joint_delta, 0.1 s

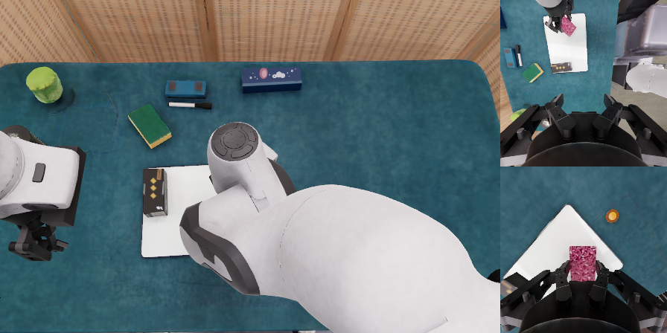R joints 30 17 1 -136 0 153 23, 433 10 63, -1 1 -100, -61 -79 0, 53. L joints 1 -40 1 -153 1 113 44, 335 262 315, 0 0 -100, -100 -4 0, 85. Camera 213 -19 857, 37 0 -93, 4 -100 1

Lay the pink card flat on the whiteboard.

R505545499515493532511460
